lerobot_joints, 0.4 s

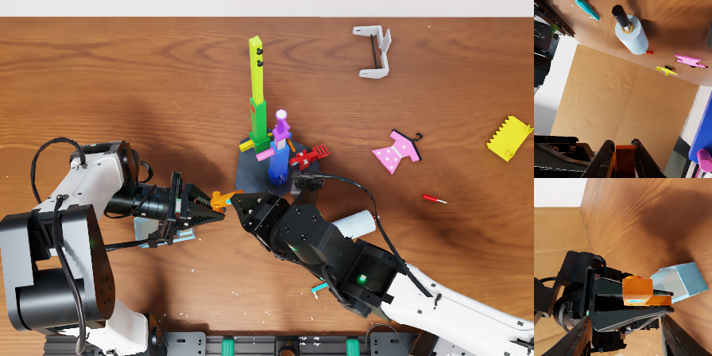R joints 59 73 41 4 5 90, 227 76 207, 54 70 -47, -26 -39 -88, 39. L joints 7 101 54 -73 67 -80, 235 125 145, -6 -93 -35, 95 6 -32, 10. Camera 29 36 909, 33 0 -94, 0 -100 0
{"right_j1.pos": 59.2, "right_j2.pos": 72.6, "right_j3.pos": 40.7, "right_j4.pos": 3.9, "right_j5.pos": 4.8, "right_j6.pos": 90.2, "right_grip.pos": 43, "left_j1.pos": 7.0, "left_j2.pos": 100.7, "left_j3.pos": 54.0, "left_j4.pos": -72.7, "left_j5.pos": 66.9, "left_j6.pos": -79.9, "left_grip.pos": 11}

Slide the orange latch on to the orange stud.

{"right_j1.pos": 58.4, "right_j2.pos": 78.7, "right_j3.pos": 42.4, "right_j4.pos": 6.6, "right_j5.pos": 3.9, "right_j6.pos": 88.7, "right_grip.pos": 43, "left_j1.pos": 7.1, "left_j2.pos": 101.1, "left_j3.pos": 54.0, "left_j4.pos": -72.8, "left_j5.pos": 66.7, "left_j6.pos": -79.6, "left_grip.pos": 0}
